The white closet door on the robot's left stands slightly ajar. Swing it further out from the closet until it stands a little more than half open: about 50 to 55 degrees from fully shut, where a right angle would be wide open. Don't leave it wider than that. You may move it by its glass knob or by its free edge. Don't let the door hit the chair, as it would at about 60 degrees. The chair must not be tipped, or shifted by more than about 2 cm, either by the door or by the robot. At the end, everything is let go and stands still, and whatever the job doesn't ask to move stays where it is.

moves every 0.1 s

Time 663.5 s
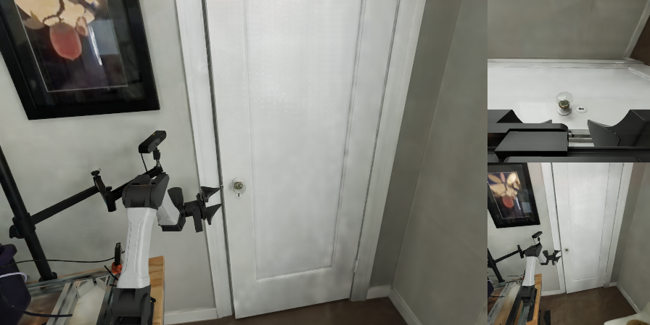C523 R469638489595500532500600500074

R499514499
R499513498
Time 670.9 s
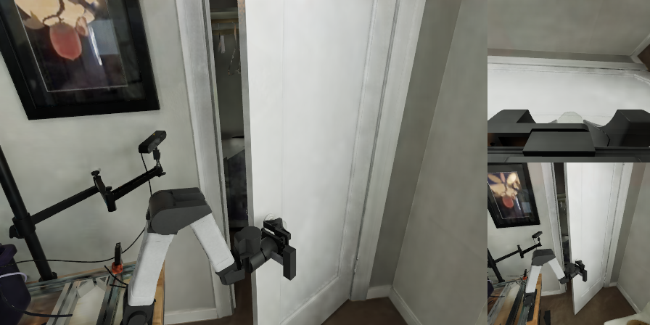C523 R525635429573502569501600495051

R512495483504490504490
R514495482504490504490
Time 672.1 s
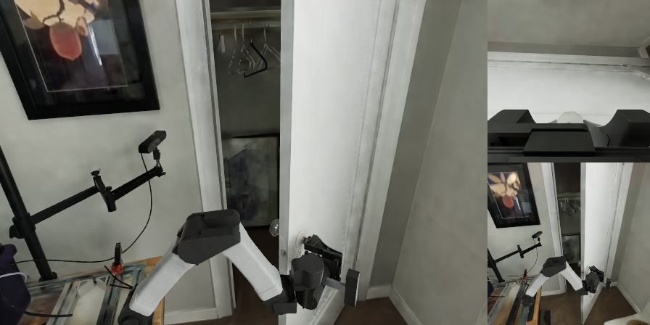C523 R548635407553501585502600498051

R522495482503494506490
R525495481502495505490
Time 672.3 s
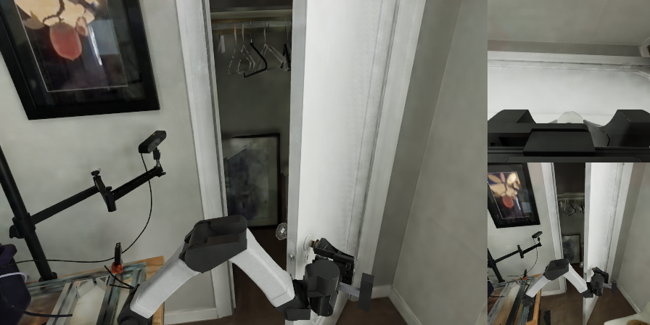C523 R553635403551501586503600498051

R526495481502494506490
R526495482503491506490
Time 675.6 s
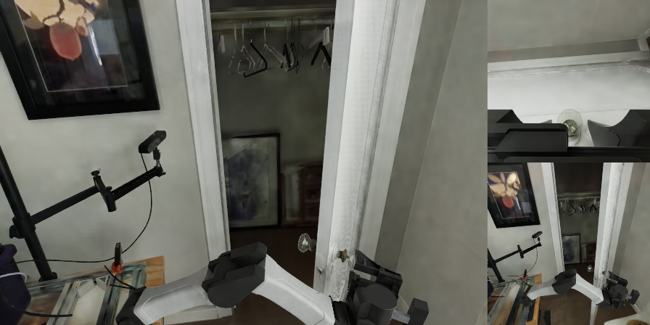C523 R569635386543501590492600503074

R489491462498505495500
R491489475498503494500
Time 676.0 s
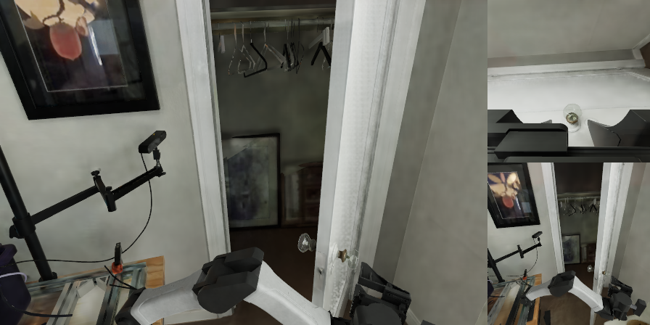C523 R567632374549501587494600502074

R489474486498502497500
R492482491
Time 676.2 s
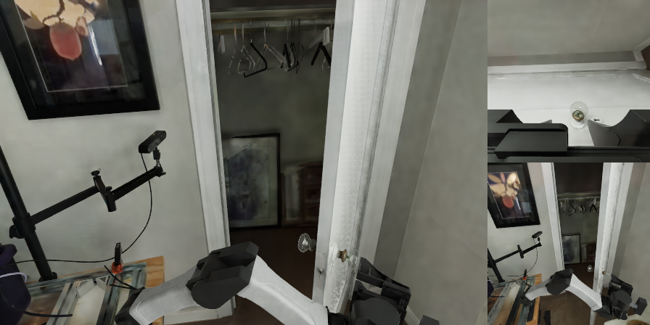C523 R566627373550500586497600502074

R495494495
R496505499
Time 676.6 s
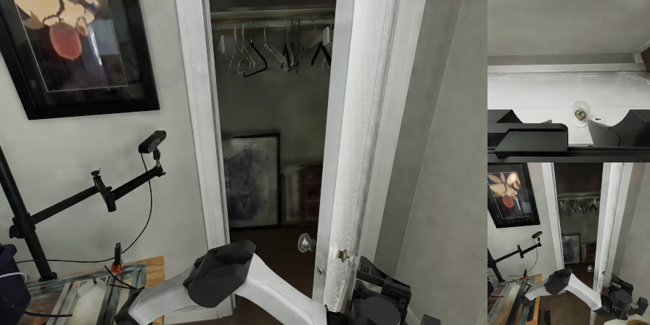C523 R565626372551500586497600501074

R498503501
hold
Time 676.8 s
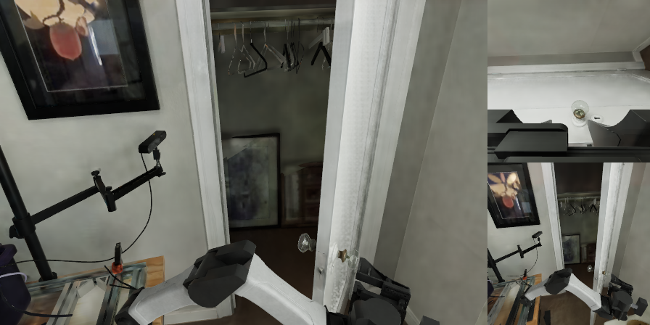C523 R565627372550501586496600501074

hold
hold
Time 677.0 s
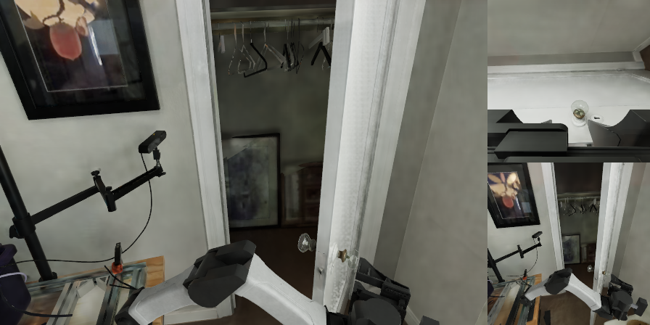C523 R565627372550501586496600501074

hold
hold
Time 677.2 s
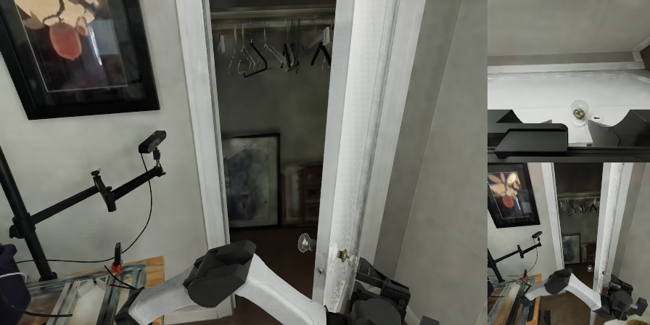C523 R565627372550501586496600501074

hold
hold
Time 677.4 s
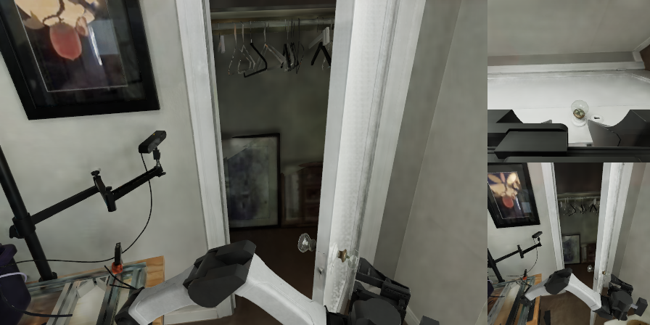C523 R565627372550501586496600501074

hold
hold
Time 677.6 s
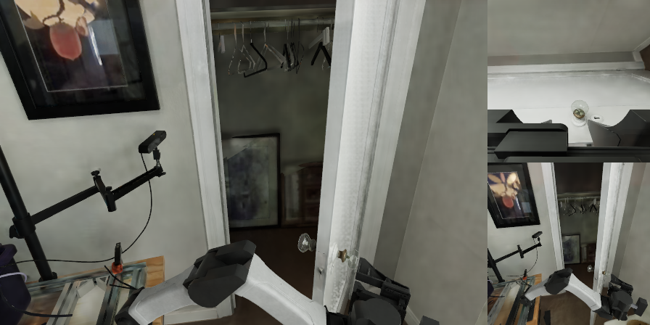C523 R565627372550501586496600501074

hold
hold
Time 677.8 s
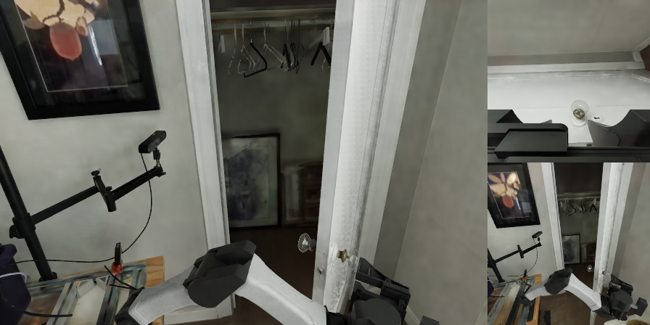C523 R565627372550501586496600501074

hold
hold
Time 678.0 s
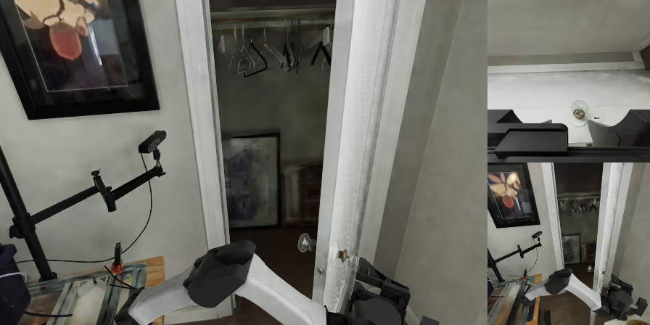C523 R565627372550501586496600501074

hold
hold
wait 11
done
